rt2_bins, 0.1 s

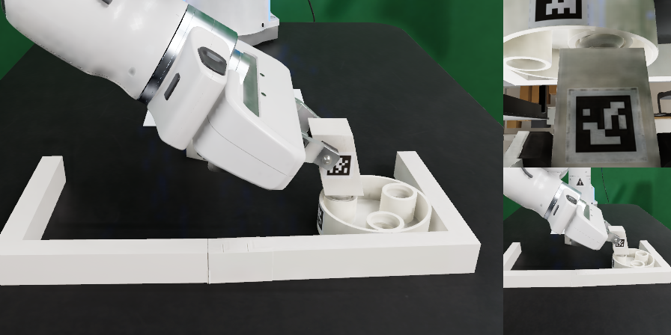R 587 40 84, 8 86 -51, -100 10 1, 34. Camera 1060 -76 312, -88 10 -47, 11 99 2

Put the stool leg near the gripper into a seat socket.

0 127 128 128 129 128 112 255
